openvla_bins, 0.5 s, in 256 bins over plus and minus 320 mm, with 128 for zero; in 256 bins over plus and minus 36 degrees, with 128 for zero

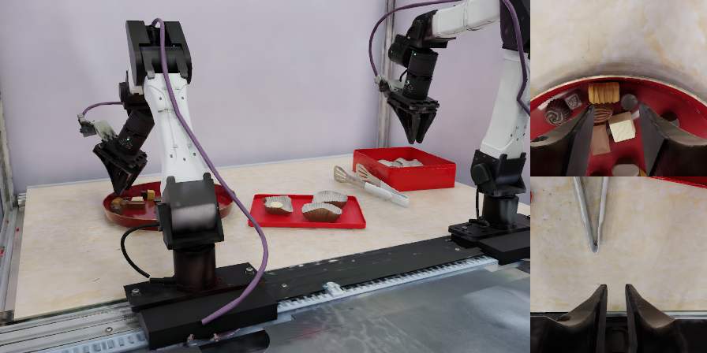R 353 -94 1161, -11 87 47, 91 -10 39, 17. L -341 23 1152, -55 76 33, 17 -29 94, 42. Camera 367, 0 -97 -26

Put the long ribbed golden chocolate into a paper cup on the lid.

128 128 128 128 128 128 50 128 128 128 128 127 129 122
